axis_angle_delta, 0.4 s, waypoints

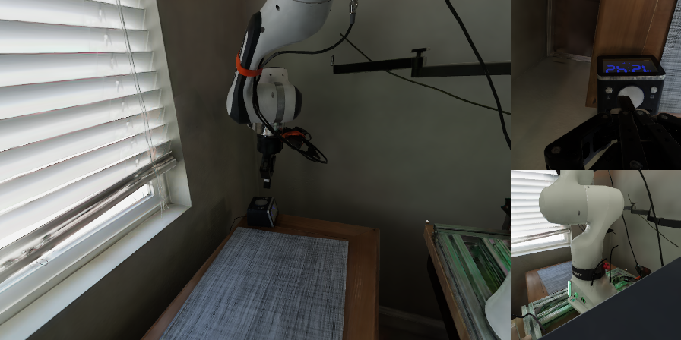R 494 -415 122, 10 1 -100, -8 100 0, 1. Camera 255 342 488, 32 -87 -37, -95 -32 -7

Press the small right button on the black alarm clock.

position: 1.0 -0.8 -1.0; rotation: 0.00 -0.93 0.36 1.4; gripper: 0.0
